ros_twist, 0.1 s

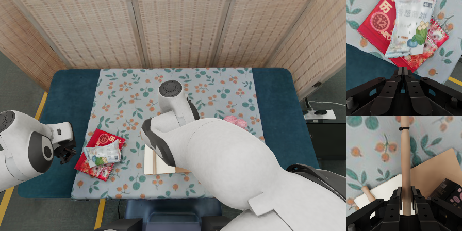R 482 -27 101, 0 -2 -100, -43 -90 2, 15. L 366 393 152, 0 0 -100, -93 -37 0, 1. Camera 194 -26 878, 41 0 -91, -3 -100 -1

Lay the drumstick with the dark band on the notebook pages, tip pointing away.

right_twist: {linear: {x: -0.149, y: 0.106, z: -0.081}, angular: {x: 0.00, y: -0.03, z: 0.85}}
right_gripper: {position: 0.000}
left_twist: {linear: {x: 0.000, y: 0.000, z: 0.000}, angular: {x: 0.00, y: 0.00, z: 0.00}}
left_gripper: {position: 0.000}
